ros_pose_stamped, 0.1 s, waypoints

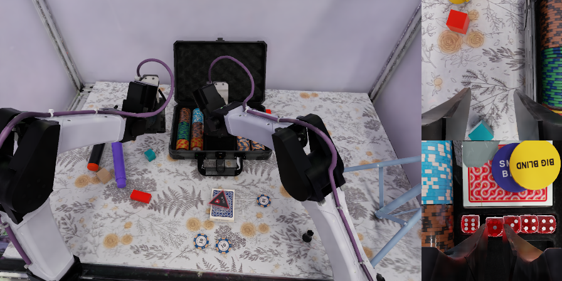R 507 10 47, 75 3 -66, 5 -100 2, 16. L 464 202 101, 81 6 -59, 6 -100 -2, 44. Camera -112 -12 712, 65 4 -76, 7 -100 0
right_pose: {position: {x: 0.5066, y: 0.0099, z: 0.0472}, orientation: {x: -0.912, y: -0.027, z: -0.410, w: 0.003}}
right_gripper: {position: 0.0165}
left_pose: {position: {x: 0.4638, y: 0.2019, z: 0.1008}, orientation: {x: -0.891, y: -0.025, z: -0.454, w: 0.022}}
left_gripper: {position: 0.0438}

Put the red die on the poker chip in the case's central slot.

right_pose: {position: {x: 0.5085, y: 0.0120, z: 0.0392}, orientation: {x: -0.911, y: -0.036, z: -0.411, w: 0.010}}
right_gripper: {position: 0.0000}
left_pose: {position: {x: 0.4633, y: 0.2021, z: 0.1000}, orientation: {x: -0.894, y: -0.024, z: -0.447, w: 0.019}}
left_gripper: {position: 0.0448}
